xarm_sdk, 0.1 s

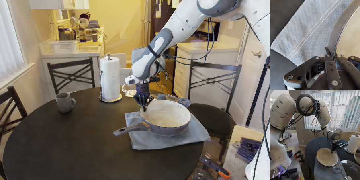R 587 -176 83, -11 0 -99, -99 -1 11, 5. Camera 135 564 600, 52 -75 -42, -82 -57 -1
arm.set_servo_cartesian([587.1, -175.7, 82.8, 173.6, -0.1, -89.4])
arm.set_gripper_position(51)

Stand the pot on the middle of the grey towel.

arm.set_servo_cartesian([562.4, -171.2, 63.5, 171.0, 0.1, -83.3])
arm.set_gripper_position(2)
